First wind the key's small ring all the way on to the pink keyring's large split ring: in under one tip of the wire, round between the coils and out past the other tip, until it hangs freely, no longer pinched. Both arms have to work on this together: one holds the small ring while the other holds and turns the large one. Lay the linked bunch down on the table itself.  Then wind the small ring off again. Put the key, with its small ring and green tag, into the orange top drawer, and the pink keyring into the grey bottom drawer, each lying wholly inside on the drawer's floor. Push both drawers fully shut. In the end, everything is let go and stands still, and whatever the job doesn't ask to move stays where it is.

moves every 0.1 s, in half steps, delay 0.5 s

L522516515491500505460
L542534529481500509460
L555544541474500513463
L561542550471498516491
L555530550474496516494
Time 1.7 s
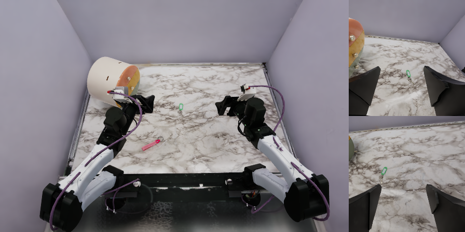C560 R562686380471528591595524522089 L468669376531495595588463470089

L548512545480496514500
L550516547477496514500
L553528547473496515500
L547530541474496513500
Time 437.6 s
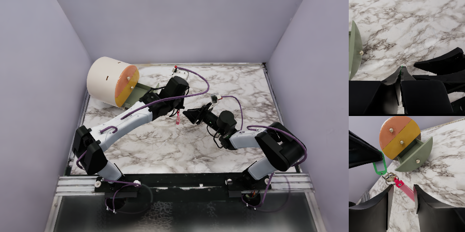C560 R516694373422499562548562562040 L508677377531558575594491468002

R487478474504462507500
R492482474503476506500
R495482480501486504500
R497484489501492504500
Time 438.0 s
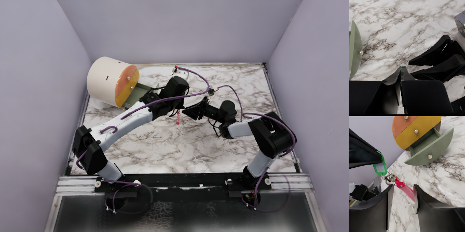C560 R513693375407496538527563573040 L509677377531559575594491468002

R497484494501494504500
R497486497
R499488499
R500494500
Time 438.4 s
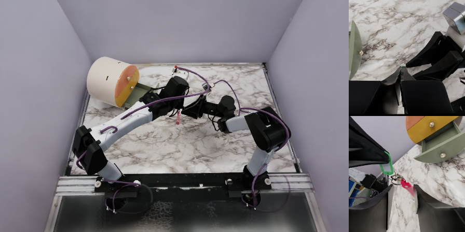C560 R512692372403494524515563577040 L509677377531559575594491468002

hold
hold
hold
R494502503501502499500
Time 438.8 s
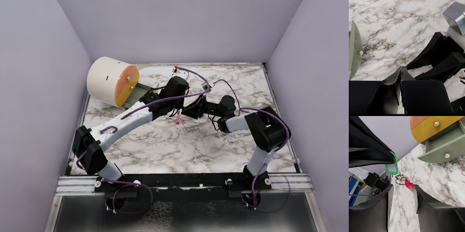C560 R511690371403492521512562577040 L509677377531559575594491468002

R490500504504504499500
R486500505507504499500
R483500505510506499500
R480502508511506500500
R479502507513506499500
R483502508510506499500
R488502508510506499500
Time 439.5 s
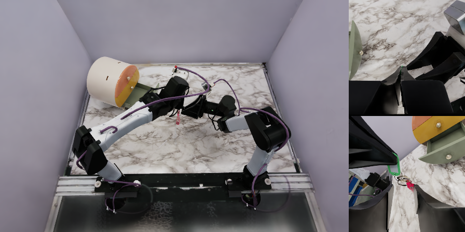C560 R511689371403491521511562578040 L509677377531559575594491468002

R493502507507506499500
R494502506506506500500
R494502506504504499500
R493502504504504499500
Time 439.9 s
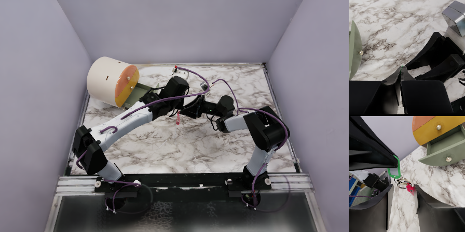C560 R509689372403491521512560579040 L509677377531559575594491468002

R494504503
R497504503
R500504503
R500504503
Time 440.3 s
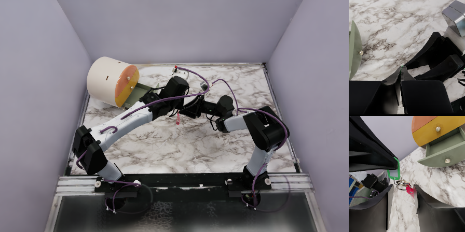C560 R509689372403490522513558580040 L509677377531559575594491468002

hold
hold
hold
hold
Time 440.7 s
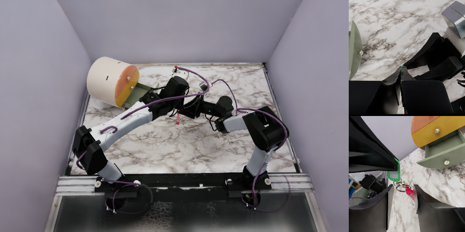C560 R508689372403490523514557581040 L509677377531559575594491468002

hold
R500500497499500499495
R502500496499500499495
R502500496
R503496494
R503494494
R503494494
